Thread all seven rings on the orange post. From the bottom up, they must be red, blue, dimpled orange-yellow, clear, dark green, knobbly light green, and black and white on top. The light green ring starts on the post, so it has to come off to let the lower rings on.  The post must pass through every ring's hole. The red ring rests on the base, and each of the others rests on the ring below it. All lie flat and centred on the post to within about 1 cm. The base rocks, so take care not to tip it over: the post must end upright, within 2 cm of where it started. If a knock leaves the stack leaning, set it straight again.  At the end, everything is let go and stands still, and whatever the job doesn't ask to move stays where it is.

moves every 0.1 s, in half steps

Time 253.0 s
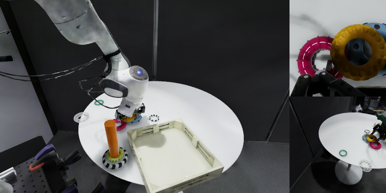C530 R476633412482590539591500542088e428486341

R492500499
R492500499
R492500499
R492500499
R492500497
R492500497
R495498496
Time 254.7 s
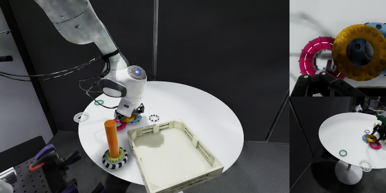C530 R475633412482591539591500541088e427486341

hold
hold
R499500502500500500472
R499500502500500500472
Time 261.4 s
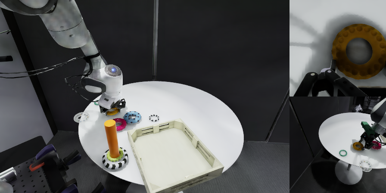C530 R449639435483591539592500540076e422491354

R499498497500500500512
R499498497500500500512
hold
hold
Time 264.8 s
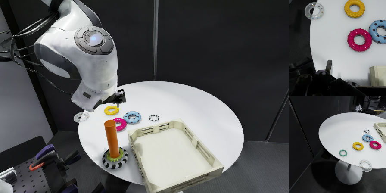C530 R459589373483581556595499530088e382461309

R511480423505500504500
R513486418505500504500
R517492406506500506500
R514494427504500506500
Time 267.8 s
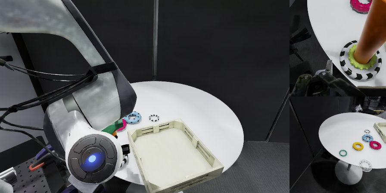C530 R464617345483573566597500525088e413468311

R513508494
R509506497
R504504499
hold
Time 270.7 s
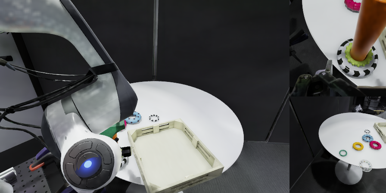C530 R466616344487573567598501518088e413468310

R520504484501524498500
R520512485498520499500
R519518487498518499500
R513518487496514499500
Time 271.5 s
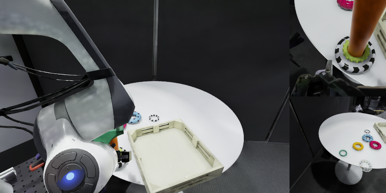C530 R467617342492572569600502509088e412468310

R511512491497506497500
R511510491497506497500
R511510491497506497500
R508510494
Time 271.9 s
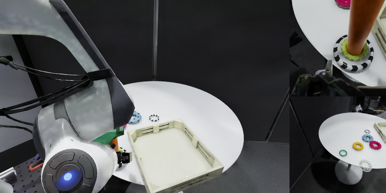C530 R467617341494573568600502507088e412468310

R505508497
R503508499
R500506500
R500506500
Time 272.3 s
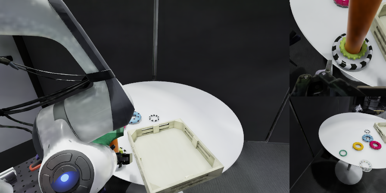C530 R468618341496573568600501506088e412468310

hold
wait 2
R504498501
R506498502
R504498501
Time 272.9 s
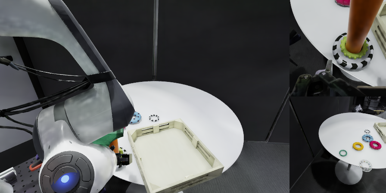C530 R468618341495573568600501506088e413468310

R503498503
hold
hold
R500510519
R499520535
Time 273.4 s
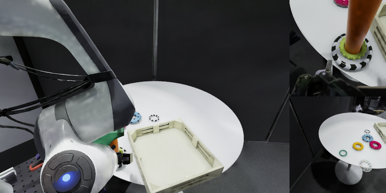C530 R468618342496573568600500506088e413468310

R498530550
R495538558
R495542558
R498540550
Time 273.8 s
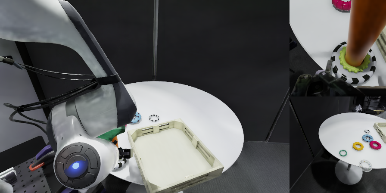C530 R468622350496573569600501506088e417470313

R499534540
R501530528
R502526520
R500520513
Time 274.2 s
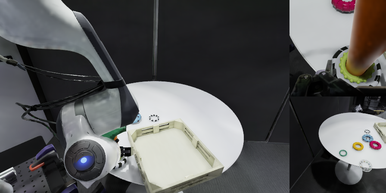C530 R467626355495573568600501506088e420472316

R499518508
R499518508
R500516506
R500518506
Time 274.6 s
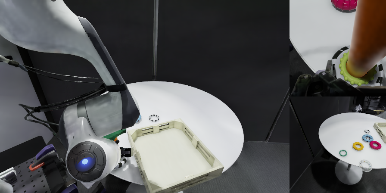C530 R467628356495573569600501506088e422474317

R498520506
R498518506
R499514504
R499510504
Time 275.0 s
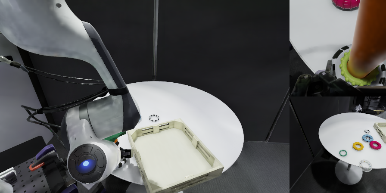C530 R467630356495573569600501506088e424475318

R501506503
R501504503
hold
hold
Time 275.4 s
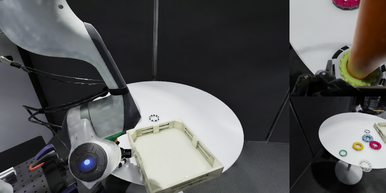C530 R467631357495573568600501506088e424475318

hold
hold
hold
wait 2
R501500498500500500460
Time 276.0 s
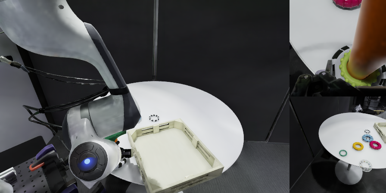C530 R467631357495573568600501506086e424475319

R501500498500500500460
R500500500500500500460
R498498499500500500468
R498498499502500501478
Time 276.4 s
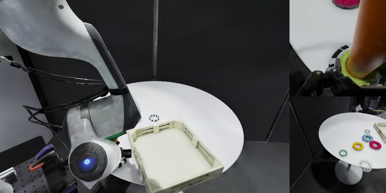C530 R467631356495573568600501506065e424475319

R497500501502500501478
R497500501502500501478
hold
hold
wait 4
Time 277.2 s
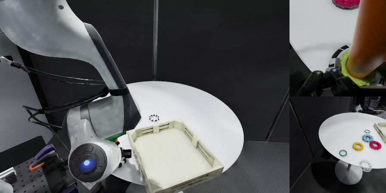C530 R467631356495573568600501506065e424475318

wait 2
R494494498
R489488494
R487476494
R484466490
R485444493
R487424494
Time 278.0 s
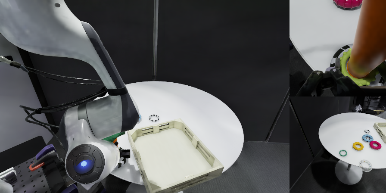C530 R466629356495573568600501506065e422474318

R491402497
R492388499
R494376500
R493370502
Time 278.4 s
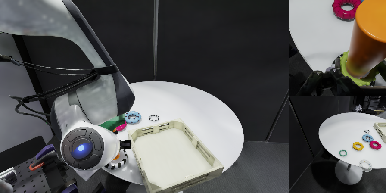C530 R467618356495572569600500507065e412468314

R492368499
R492368499
R490370499
R491372497
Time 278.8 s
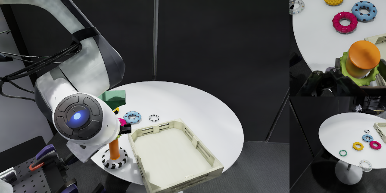C530 R468603357494572569600501507065e398463310

R489374494
R490376492
R470398509496502499490
R451418526496500499490
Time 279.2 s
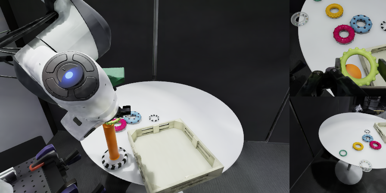C530 R468587359494572570600500508065e383461305

R447448525
R434478533494498500490
R427498537494498500490
R420510543494498500490
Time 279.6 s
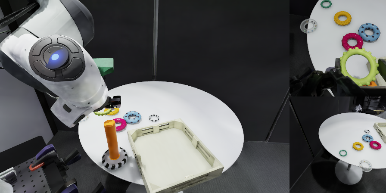C530 R459582365491571570599501512065e373462302

R442508533492502497490
R446522524493502496490
R446532518493502496490
R436546514495502496490
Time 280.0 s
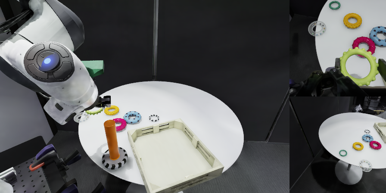C530 R449586371489571569599503514065e370462302

R451538507494502494490
R456548506494500494490
R461556510494498492490
R460570514496498492490
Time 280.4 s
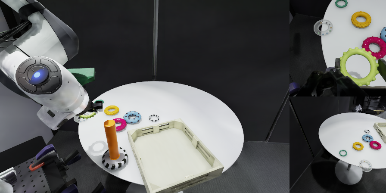C530 R441593374488571570599502514065e371462302

R470562509494498494490
R475572511493496496490
R482578515493496496490
R482588521493494496490
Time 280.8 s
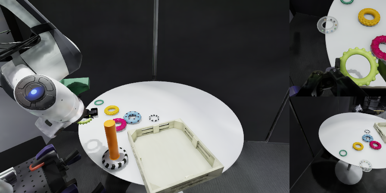C530 R435602376488570570599501516065e379462307

R490576518492496497490
R505582523491494497490
R518586529492494497490
R524596535492494497490
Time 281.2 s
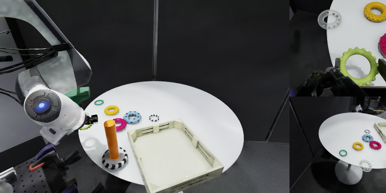C530 R433613380487571570598500518065e392463316

R523580527492494497490
R536580525492494499490
R545574523492494497490
R547560522494496498490
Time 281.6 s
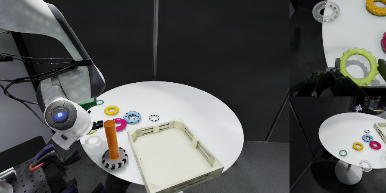C530 R436623383485572568598501521065e405468325

R540558518
R532556511
R525548506
R520542504
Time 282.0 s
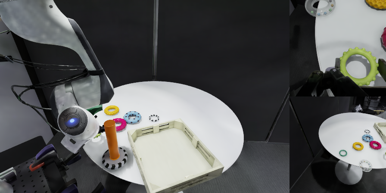C530 R438630385484572567598501522065e414473331

R516536503
R513528504
R511524504
R509520505
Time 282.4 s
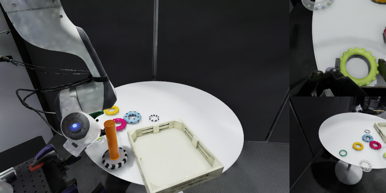C530 R439634386484572567598501522065e418476333

R509516505
R506512502
R503508499
R503504499
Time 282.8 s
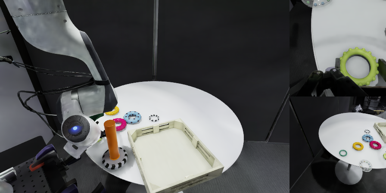C530 R439637385484573567598501522065e419477335

R504500499
R506498502
R508496503
R508496503
R508496503
R506496502
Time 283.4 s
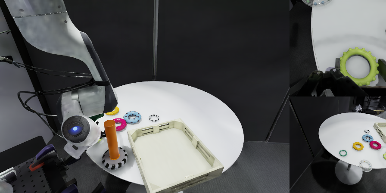C530 R439637385484573567598501522065e420477335

R504496499
R503498499
hold
hold
hold
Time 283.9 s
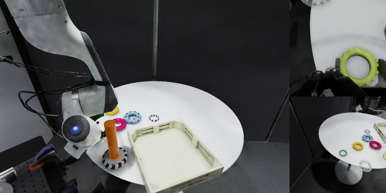C530 R439637385485573567598501522064e420477335

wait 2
R500496500
R499496502
R499496502
R499496502
hold
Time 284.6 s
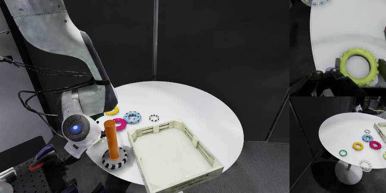C530 R439637385485573566598500522064e420477335

hold
hold
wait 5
R498500499500500500524
R499500497500500500524
